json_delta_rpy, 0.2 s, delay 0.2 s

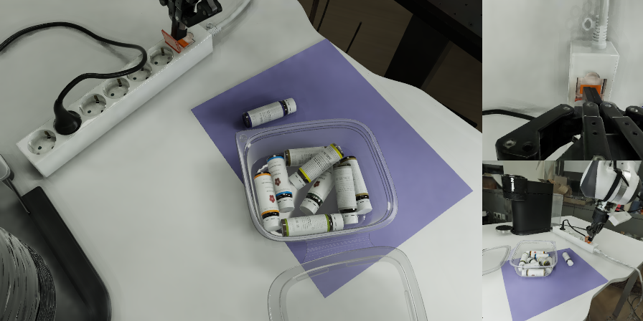R 513 -251 60, 21 -4 -98, -7 100 -5, 1. Camera 756 163 555, -30 -34 -89, -75 66 0

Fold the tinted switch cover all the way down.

{"arm": {"position": {"x": 5.5, "y": 0.5, "z": 2.3}, "grip": 0.00}}
